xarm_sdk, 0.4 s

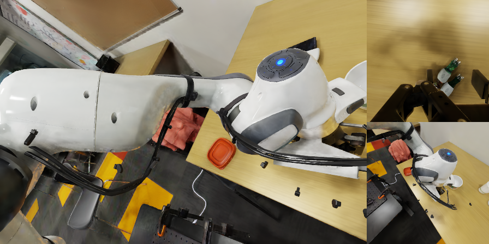R 451 -406 57, -3 1 -100, 13 99 0, 56. Camera 239 -514 631, 37 72 -59, 26 -69 -67
arm.set_servo_cartesian([450.5, -405.6, 57.0, 179.9, -2.0, 172.4])
arm.set_gripper_position(539)

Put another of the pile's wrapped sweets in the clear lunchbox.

arm.set_servo_cartesian([456.1, -409.3, 54.4, 180.1, 0.2, 172.5])
arm.set_gripper_position(541)
